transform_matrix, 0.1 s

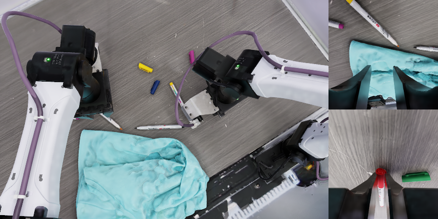R 213 -250 16, 2 1 -100, 100 2 2, 13. L 335 70 100, 6 -2 -100, -39 -92 -1, 35. Camera 146 0 759, 16 -10 -98, -53 -85 0
right matrix: -0.019 1.000 0.018 0.213 1.000 0.019 0.015 -0.250 0.014 0.018 -1.000 0.016; gripper: 0.013
left matrix: 0.920 -0.388 0.061 0.335 -0.388 -0.922 -0.020 0.070 0.064 -0.005 -0.998 0.100; gripper: 0.035

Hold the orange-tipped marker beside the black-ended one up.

right matrix: -0.019 1.000 -0.008 0.208 1.000 0.019 0.005 -0.252 0.005 -0.008 -1.000 0.015; gripper: 0.000
left matrix: 0.992 -0.110 0.066 0.346 -0.108 -0.994 -0.026 0.069 0.068 0.019 -0.997 0.082
